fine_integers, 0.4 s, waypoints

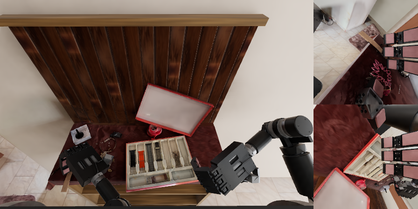R 327 -221 85, -54 17 -82, 20 98 7, 44, tips -24 92 161, -32 134 162, -35 158 140, -32 177 114. L 390 340 18, 77 6 -63, 1 -100 -8, 50, tips -25 -98 156, -23 -156 169, -34 -170 139, -34 -186 110. Base. Camera 111 0 741, 69 0 -73, 0 -100 0
32729,-22104,8487,-2273,-25393,-1741,4415,-2422,9186,16103,-3187,13356,16159,-3477,15805,14036,-3229,17721,11396,38970,33958,1791,-27679,397,-13064,5014,-2496,-9786,15616,-2262,-15620,16898,-3398,-16993,13904,-3362,-18649,11028,0,0,0

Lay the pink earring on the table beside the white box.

32699,-22088,8506,-2216,-25351,-1761,4366,-2388,9200,16103,-3103,13273,16077,-3447,15869,14090,-3214,17758,11425,38977,33978,1765,-27637,399,-13138,4385,-2508,-9825,15477,-2261,-15601,16881,-3634,-16333,13415,-3589,-17986,10572,-8,-4,3
